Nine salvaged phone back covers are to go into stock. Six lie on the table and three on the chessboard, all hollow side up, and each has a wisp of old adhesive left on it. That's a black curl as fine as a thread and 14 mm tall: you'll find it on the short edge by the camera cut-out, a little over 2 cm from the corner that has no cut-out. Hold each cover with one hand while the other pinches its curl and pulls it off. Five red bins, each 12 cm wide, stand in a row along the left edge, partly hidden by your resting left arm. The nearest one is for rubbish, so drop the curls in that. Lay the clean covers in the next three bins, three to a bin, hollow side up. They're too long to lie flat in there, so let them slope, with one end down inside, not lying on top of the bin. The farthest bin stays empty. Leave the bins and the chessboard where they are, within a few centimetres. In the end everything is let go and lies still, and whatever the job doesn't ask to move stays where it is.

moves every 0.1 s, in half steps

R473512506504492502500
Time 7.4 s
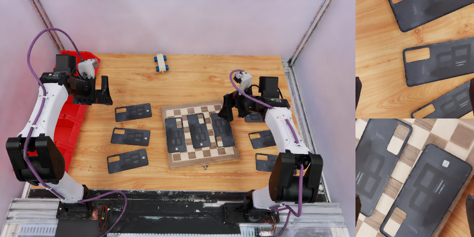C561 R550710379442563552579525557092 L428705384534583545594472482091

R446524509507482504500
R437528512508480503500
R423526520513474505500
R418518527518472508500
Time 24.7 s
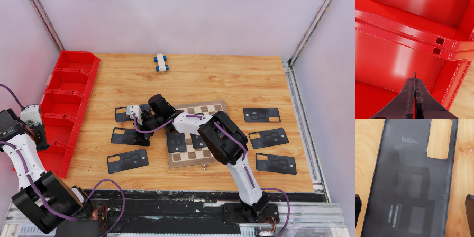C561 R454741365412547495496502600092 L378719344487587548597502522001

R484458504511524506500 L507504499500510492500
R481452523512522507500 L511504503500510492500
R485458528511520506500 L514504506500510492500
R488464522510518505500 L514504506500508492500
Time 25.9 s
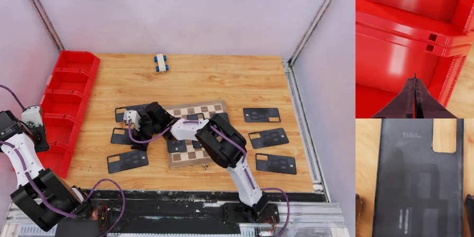C561 R453744364414551505506500600092 L380720344493587548598498518001

R492486515501508501500 L497494503
R491486514501508501500 L496496501
R491486514501508501500
R491486514501508501500
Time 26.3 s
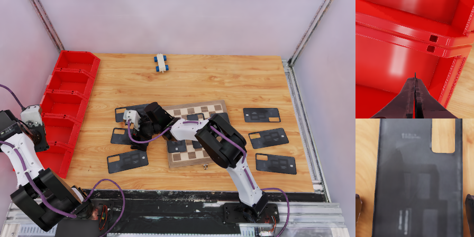C561 R452744365414551506507500600092 L380720344492587549598498518001

R494486514501506501500
R494486511
R494486508
R494488505
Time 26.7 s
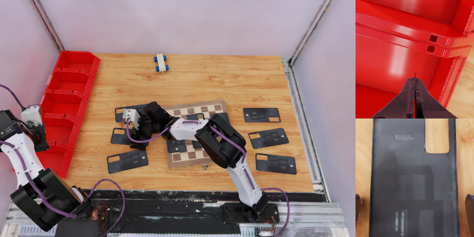C561 R452744366415552508510501599092 L380720344492587549598498518001

R496488504
R497490503
R497492503
R497492503
R497494503
R499494501
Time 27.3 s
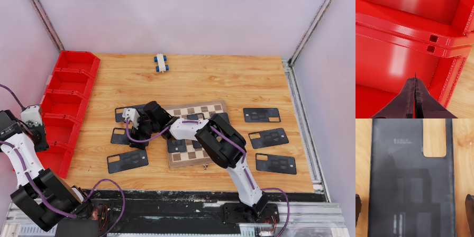C561 R452743366415552509510500599092 L380720344492587549598498518001

R500496500
R500496500
hold
hold
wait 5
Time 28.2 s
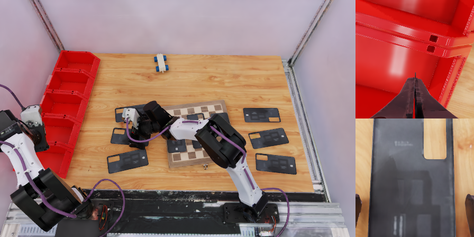C561 R451743366414551508509500600092 L380720344492587549598498518001

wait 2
L498508489501506501500
L496516479501510501500
L497538467500520500500
L505562465500530497500
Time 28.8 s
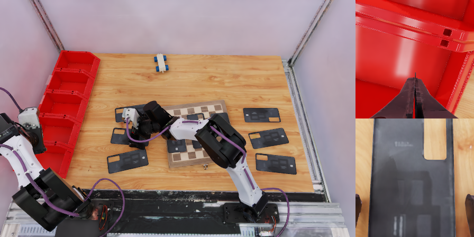C561 R451743366414551508509500600092 L377721341491587549599501516001

L515576472499534496500
L519574485502536496500
L517560498502530496500
L514550503503524494500
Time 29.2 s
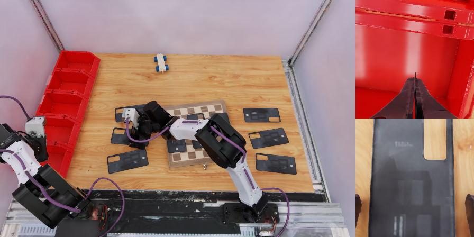C561 R451743366414551508509500600092 L377729338497587549600502503001

L513536502503516494527
L516528499502510493527
L519522496500508492523
L520522495500506492500
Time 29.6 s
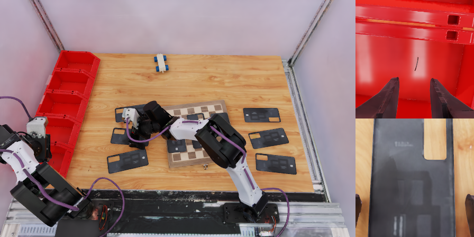C561 R451743366414551508509500600092 L376730339498587550600504499026

L523522495499504490500
L521522494499504490500
L520520495499502490500
L516490499499502493500
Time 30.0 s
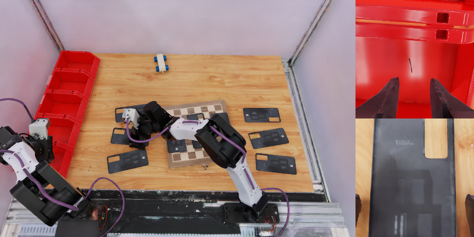C561 R452743366414551508509500600092 L378732338501587550600500497026

L513462505
L528424521503512497500
L541392541506522500500
L562404557508534500500
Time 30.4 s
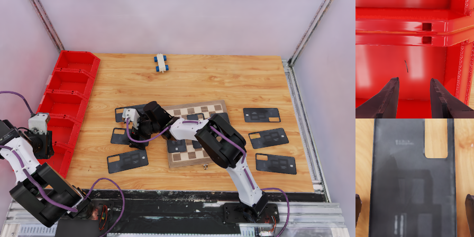C561 R452743366414551508509500600092 L381724342505586551600501490026

L579430558509542497500
L565466535503530494500
L564482536503532494540
L561484547506536497540
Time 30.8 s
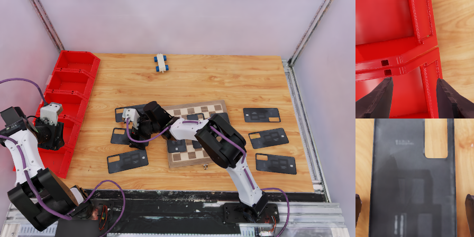C561 R452743366414551508509500600092 L391720349516584551596499472051

L547484544507530499540
L549486553508534500527
L547488560513538502523
L539484554514532503511
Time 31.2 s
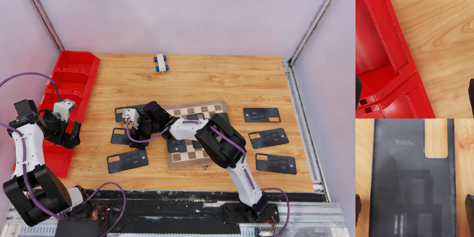C561 R452743366414551508509500600092 L399721355527584548589497455091

L545490560515538502500
L547490565517540503500
L540490558515534502500
L546494564515538502500
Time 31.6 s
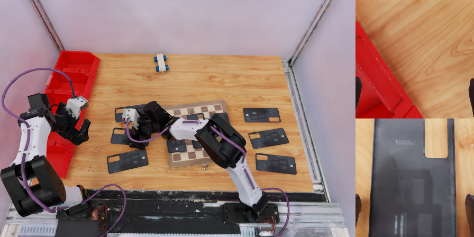C561 R452743366414551508509500600092 L406724361536582545580498440091

L547496565518538502500
L540492558517532503500
L550496563517538501500
L551496567518540499500
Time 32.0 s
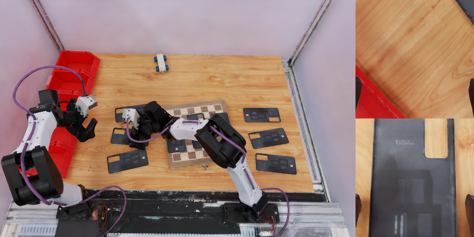C561 R452743366414551508509500600092 L412726367543580541569500427091

L542492559517534501500
L550496563517538501500
L554498564518542499500
L543490558517534501500
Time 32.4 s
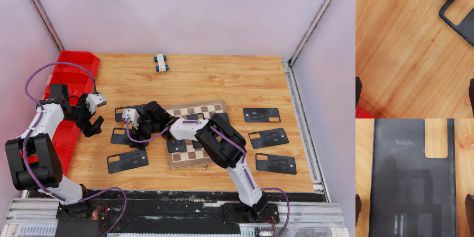C561 R452743366414551508509500600092 L419729375551578536554503416091

L552498561516540499500
L556500560516542499500
L548492554516536499500
L555504550511538498500
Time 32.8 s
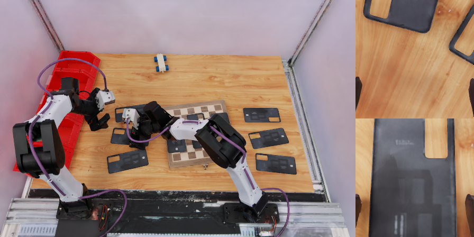C561 R452743366414551508509500600092 L426732382557577529539506408091

L554510549510536499500
L555508553510536499500
L552520541501530499500
L541520530497522500500
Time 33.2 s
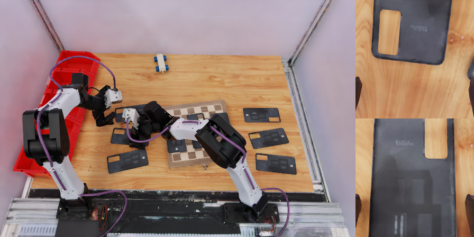C561 R452743366414551508509500600092 L432737389561576522524509403091

L535516525494516500500
L531514518493514501500
L528510512493512501500
L524506508493508501500
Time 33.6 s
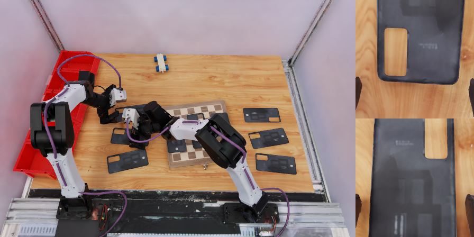C561 R452743366414551508509500600092 L435741393562577517519507402091

L518506505493506501500
L515506502493504501500
L514506503491502503500
L515506502491502503500
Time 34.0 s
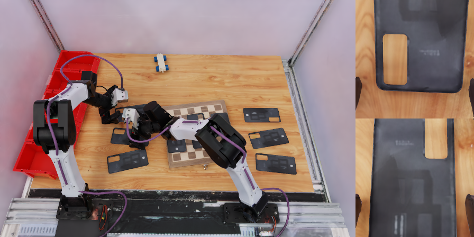C561 R452743366414551508509500600092 L436744393562577514518504402091

L514502503491502503500
L511498500494502503500
L510494499494500503500
L509492497
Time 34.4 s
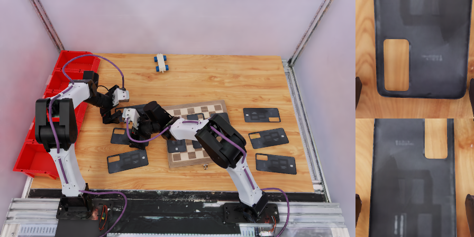C561 R452743366414551508509500600092 L436745394562577513517503401091

L509492497
L509492497
L507492499
L503496497
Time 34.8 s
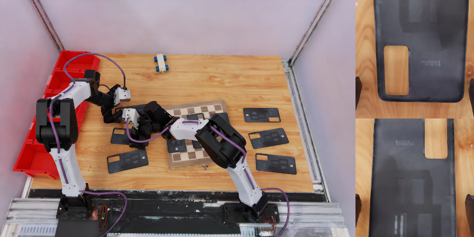C561 R452743366414551508509500600092 L438743394562577512516503401091

hold
L494504497
L496502498
hold
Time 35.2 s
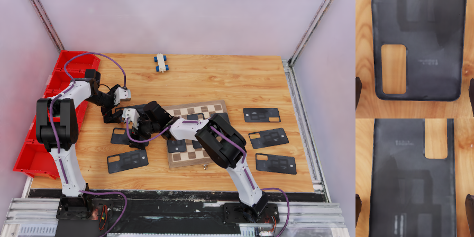C561 R452743366414551508509500600092 L438743393561578511517501401091

hold
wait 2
L503508500500502500500
L504514499497502500500
L504516499
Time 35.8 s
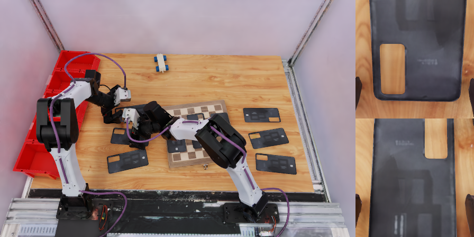C561 R452743366414551508509500600092 L438745393561578510517500401091

L506516500
L503512500499502501500
L501514499497502503500
L500518497
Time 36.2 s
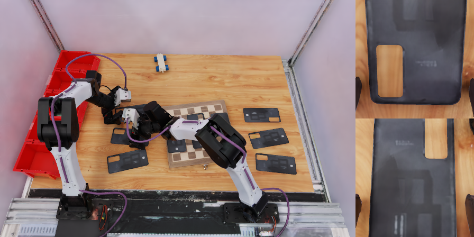C561 R452743366414551508509500600092 L438746393561579510517499401091

L499524493493502504500
L498526489493502504500
L496530487491502505500
L496530484493502504471
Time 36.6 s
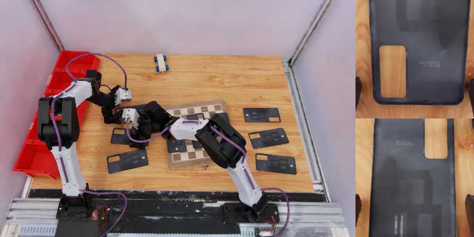C561 R452743366414551508509500600092 L438746394561579510517499401088

L496530484493502504471
L498530483493502504478
L498530483491502505487
L498530483491502505487
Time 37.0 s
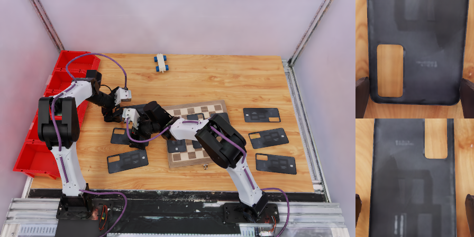C561 R452743366414551508509500600092 L438746394561579510517499401076

L498530483493502504487
L498516486496502504490
L499502487497502503490
L502472490504502502490
L504444496510500499490
L504446496510502499490
L504448496510502499490
L506460497510502499490
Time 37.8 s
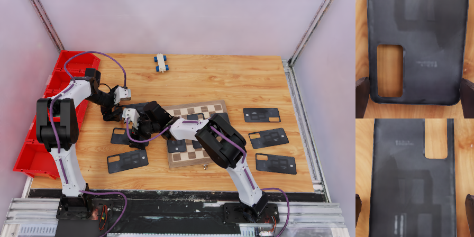C561 R452743366414551508509500600092 L438742393561579511517500401076

L506470497507502499490
L506474497507502499490
L504474499507502499490
L503476497507500499490
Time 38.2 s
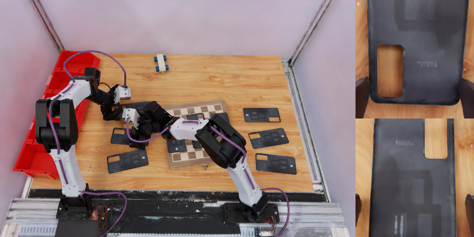C561 R452743366414551508509500600092 L438740394561579512517503401076

L502484496
L502498493
L501506499
L503508500
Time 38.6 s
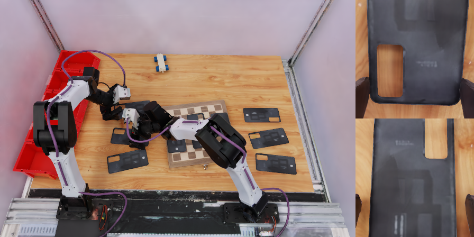C561 R452743366414551508509500600092 L438738393561578513517504401076

L503506503
L501506504
L500506503
L501506501
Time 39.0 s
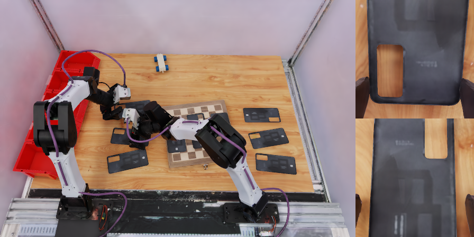C561 R452743366414551508509500600092 L438738393561578514517505401076

L500506500
L500506500
L500506497
L500506497
L500506497
L501504499
L500504500
hold
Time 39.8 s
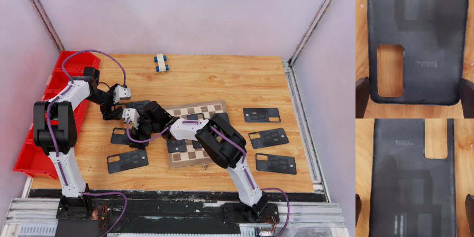C561 R452743366414551508509500600092 L438738393561578514517504402076

hold
hold
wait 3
L497492500499494499490
L494486497497486497490
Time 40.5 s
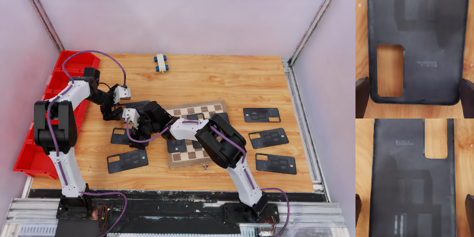C561 R452743366414551508509500600092 L438739393561578513518503402076

L489474497496470496490
L483464494495456494490
L479446495497448494490
L473430503503442494490
